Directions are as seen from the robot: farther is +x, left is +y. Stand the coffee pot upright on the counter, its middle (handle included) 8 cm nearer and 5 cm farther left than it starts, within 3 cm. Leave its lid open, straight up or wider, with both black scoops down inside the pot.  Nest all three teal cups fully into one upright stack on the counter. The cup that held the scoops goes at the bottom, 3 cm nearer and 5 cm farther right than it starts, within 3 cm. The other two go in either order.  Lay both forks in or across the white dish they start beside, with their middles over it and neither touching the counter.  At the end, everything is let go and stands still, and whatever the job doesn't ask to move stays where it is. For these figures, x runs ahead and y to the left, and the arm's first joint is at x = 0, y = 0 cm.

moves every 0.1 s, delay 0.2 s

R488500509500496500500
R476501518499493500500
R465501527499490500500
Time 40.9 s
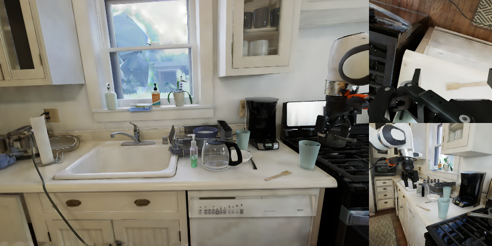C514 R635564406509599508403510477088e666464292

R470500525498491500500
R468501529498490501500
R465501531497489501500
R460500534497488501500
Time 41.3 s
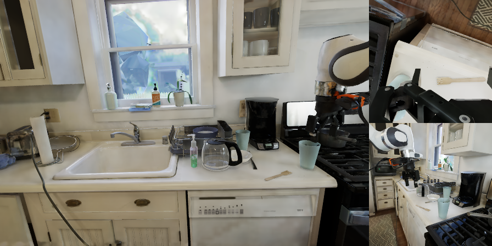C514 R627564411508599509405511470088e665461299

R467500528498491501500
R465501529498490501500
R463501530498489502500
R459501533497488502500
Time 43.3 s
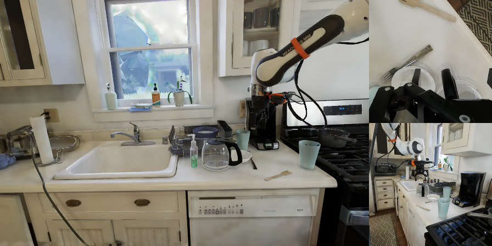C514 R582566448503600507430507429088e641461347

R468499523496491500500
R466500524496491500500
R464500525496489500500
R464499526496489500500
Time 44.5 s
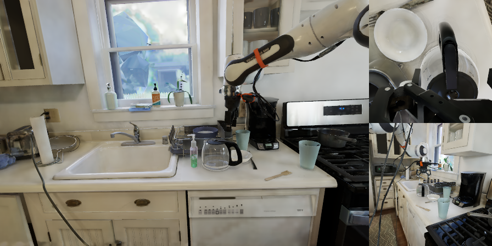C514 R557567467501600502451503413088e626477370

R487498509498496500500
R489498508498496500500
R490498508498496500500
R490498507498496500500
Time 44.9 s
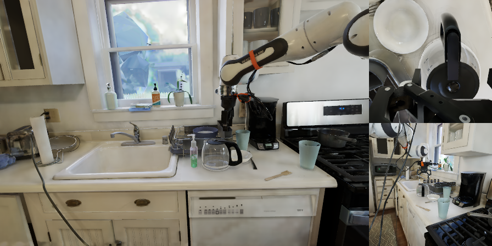C514 R553567470500600502454502411088e624481373

R492498506498497500500
R495498503498497500500
R497498502
R498498501
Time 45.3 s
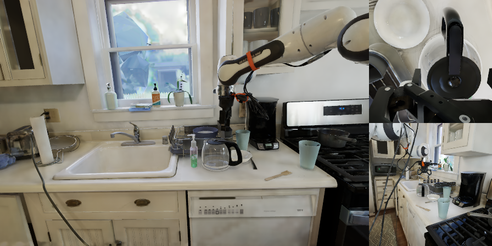C514 R551567472500600502456501410088e622484375

R498497500
R499497499
R499498500
hold
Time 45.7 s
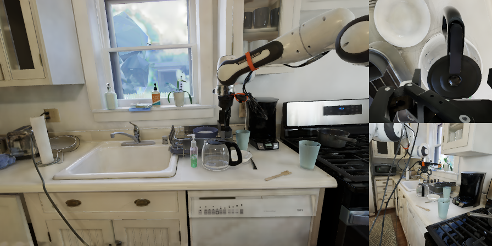C514 R550567472500600501457501410088e622485376

hold
hold
hold
hold
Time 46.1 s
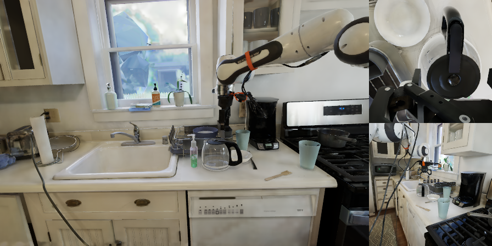C514 R550566473501600500458501409088e621485376

hold
hold
R509510492499500498481
R518520484498498495481
R523526479497498494484
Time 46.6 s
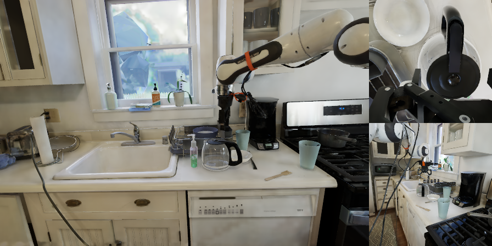C514 R550567472500600500458500409087e621486376

R524530479498497494484
R522527483500498494491
R520523487502498495493
R516517491503498496500
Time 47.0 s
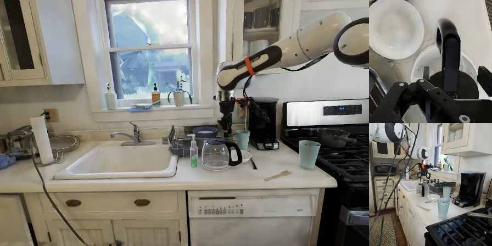C514 R554575468504600494460497409063e621486376

R513514495504498498500
R510511498504499498500
R509509500505499499500
R508508501505499499500
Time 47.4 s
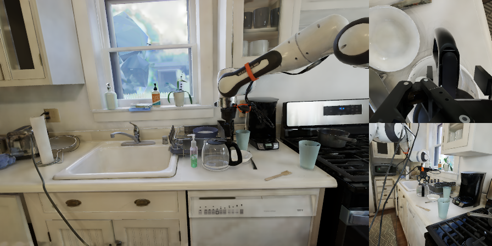C514 R556581465507599492460496408060e621486376

R507508502505499499500
R507509502505499498500
R506509503505499498500
R506508503505499499500
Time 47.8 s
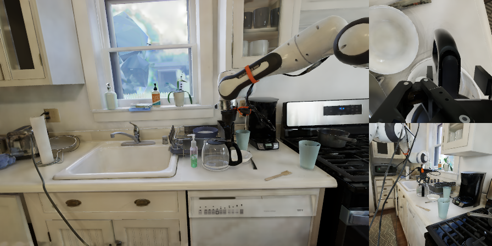C514 R556584464507599492461496408060e622486376

R505506504505500499500
R505504504504500499500
R505503504504500499500
R505503504504500499500
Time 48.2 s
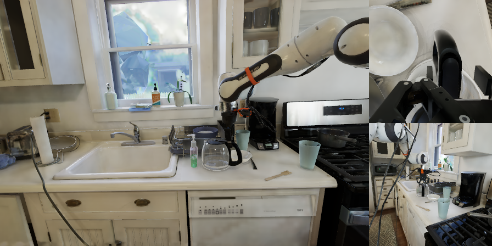C514 R557586464507599493461496408060e622486376

R505503504504500499500
R505502503504500499500
R504500501503500499500
R503498499
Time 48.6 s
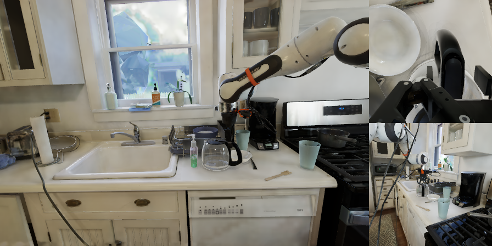C514 R557587465507600494462498408060e622485376

R502496498
R501496498
R501497498
hold
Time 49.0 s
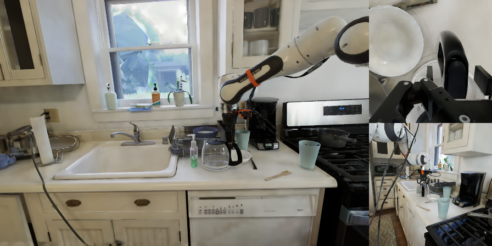C514 R558587465508600496462500408060e622485376

hold
hold
hold
hold
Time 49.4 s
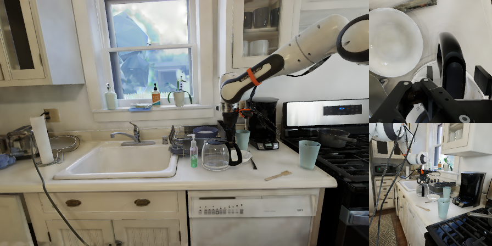C514 R558586465508600496461500408060e622484375

hold
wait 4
R499500501500500500460
R499500501500500500460
R499500501500500500460
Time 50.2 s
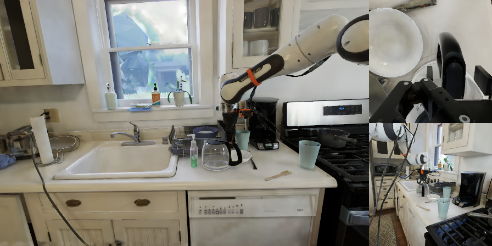C514 R558586465508600497461500408058e622484375

R499500501500500500460
R499500501500500500462
R499500501500500500470
R499500501500500500470
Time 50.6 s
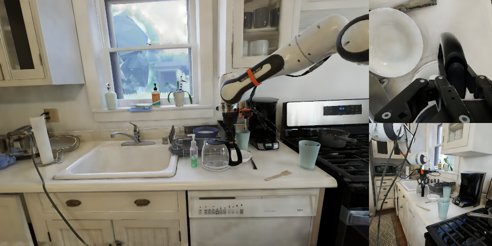C514 R558586465508600497461500408030e622484375

R499500501500500500470
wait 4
R498492496
R498484491
R498483477500498500490
R499483465500496500490
R501485455500494500490
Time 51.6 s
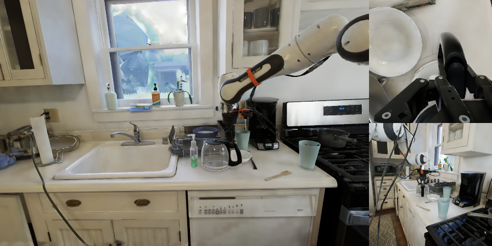C514 R557586464508600497462500408030e622483375

R503486453500494500490
R505488457501495501490
R507489469501496501490
R508491475501497501490
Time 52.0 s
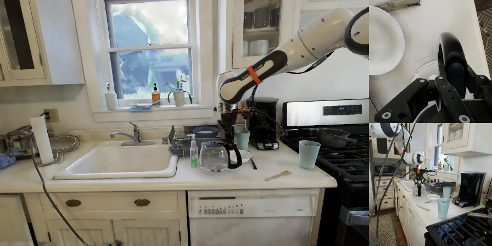C514 R555585455509599496466499406030e622480371

R508493479
R507494481501498501490
R506494482502497501490
R506494482
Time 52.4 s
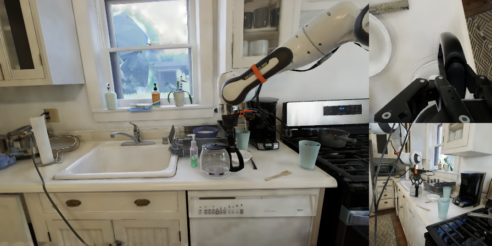C514 R555586449510599496469499405030e624477367

R506496485
R506499487
R506501489
R506501490
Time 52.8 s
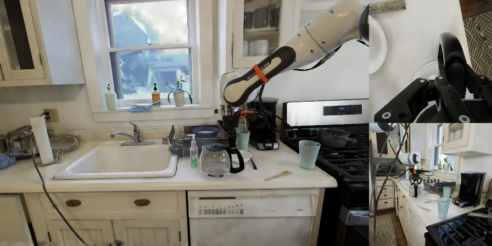C514 R555586446509600497470500405030e624475366

R506501491
R506501491
R506501491
R506501491
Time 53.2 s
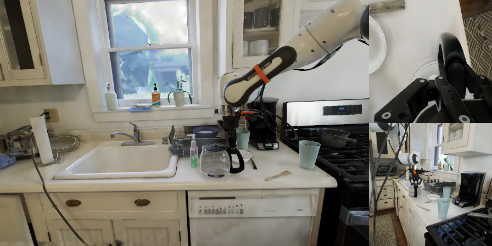C514 R555586446509600498470500404030e624475365

R506501491
R506501491
R505501492
R504501495
R503501498
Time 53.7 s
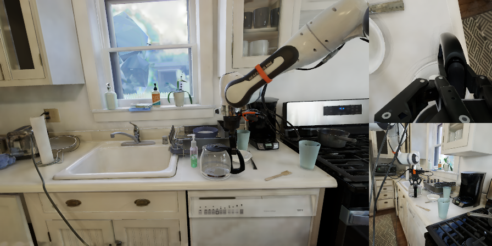C514 R555586445509600498471501404030e625474364

R502501499
hold
hold
hold
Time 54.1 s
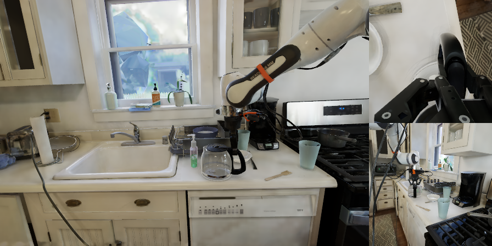C514 R556586444509600498471501404030e626473364

hold
R501501501499500500528
R501500501499500500528
R501501501499500500528
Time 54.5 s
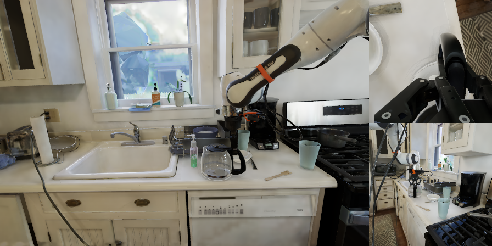C514 R556586444509600498471501404030e626473364

R499499501500500500521
R497497502500500501512
R496497501
R496497502
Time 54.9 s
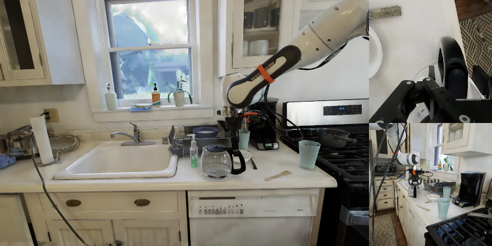C514 R557587443509600497471500404057e626473364

R496497502
R497497502
R497498501
R498500500
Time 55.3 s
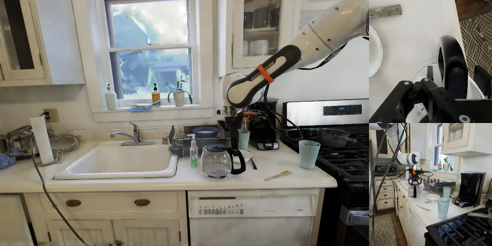C514 R557587444509600498471500404059e626473364

hold
hold
R499488499497500494500
R499474499496500488500
R494469501495500483500
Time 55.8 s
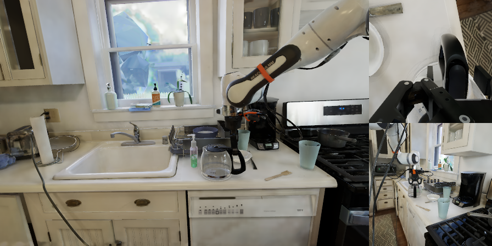C514 R557586444509600498471500404059e626474364

R488471506495500480500
R485482510496500481500
R485494514498501484500
R488501516499501486500
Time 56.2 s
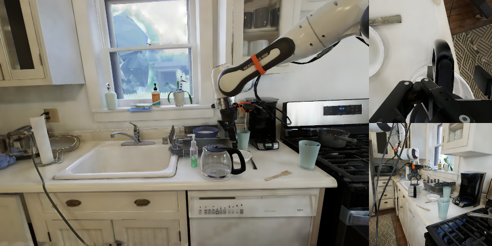C514 R555576442521597491472498404059e622476365

R492504515500502489500
R494502514500502490500
R494499512500502490500
R494497511501501490500
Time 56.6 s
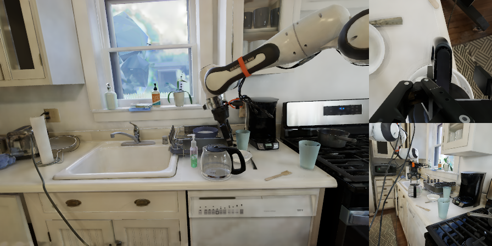C514 R551575443531594488472497404059e615484370

R493497510501501490500
R495499509502501492500
R498501509502501494500
R501502508503501495500
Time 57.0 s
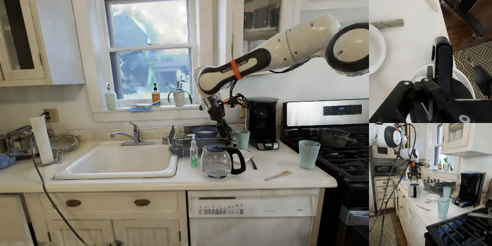C514 R549574444536592486472496404059e610490373

R503501507503501495500
R504500506503501495500
R504500505503501495500
R503501504502501496500
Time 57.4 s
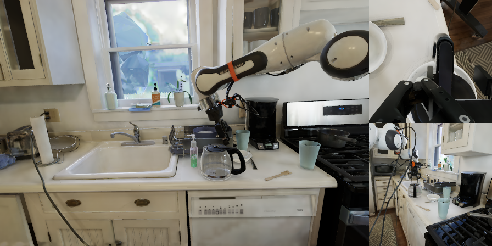C514 R548574445537592486472497404059e608494374

R501501502
hold
hold
hold
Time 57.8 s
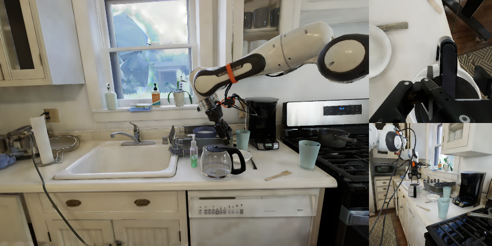C514 R549574446541590487471500404059e607495374

hold
hold
hold
hold
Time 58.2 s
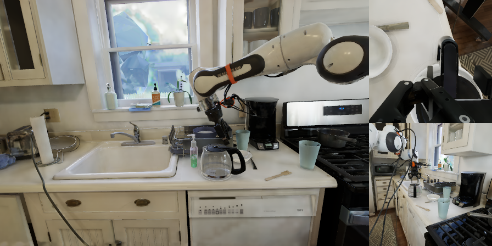C514 R549574446541590488471500404059e607496374

R505505497500501500468
R508509496500501500468
R510512495500502501471
R510512495500502501480
R508508497500501502489
